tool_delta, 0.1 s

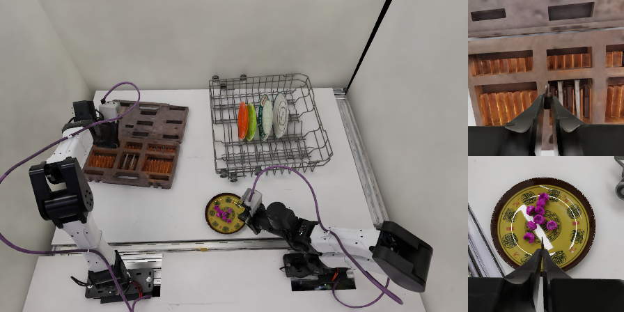R 41 923 336, -78 42 47, 51 0 86, 2. L -419 884 600, 9 81 58, 99 -1 -13, 11. Camera 984, 2 85 53, 100 -2 0

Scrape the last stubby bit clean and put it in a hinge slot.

R504500501500501500498 L512461528500502501489
